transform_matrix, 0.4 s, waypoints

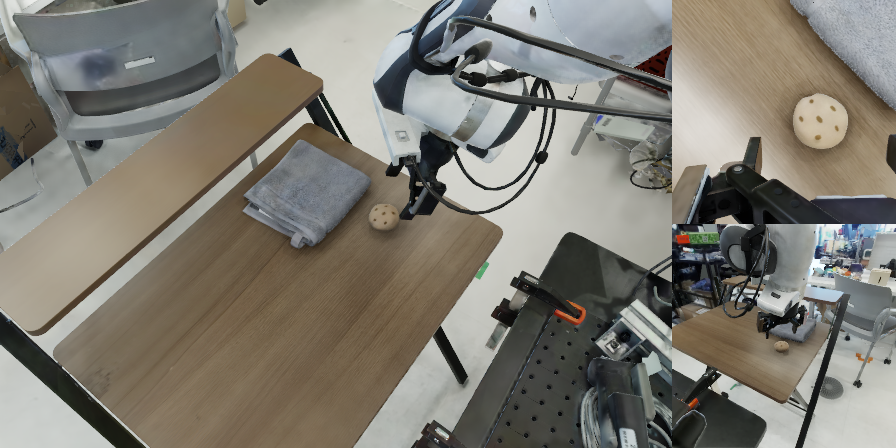R 600 -148 78, 23 26 -94, 75 -66 0, 89. Camera 330 372 812, 35 -46 -81, -79 -61 0
matrix: 0.625 0.747 0.227 0.600 0.701 -0.665 0.257 -0.148 0.343 -0.002 -0.939 0.078; gripper: 0.089

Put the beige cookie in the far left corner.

matrix: 0.624 0.746 0.233 0.610 0.701 -0.666 0.254 -0.148 0.344 0.005 -0.939 0.045
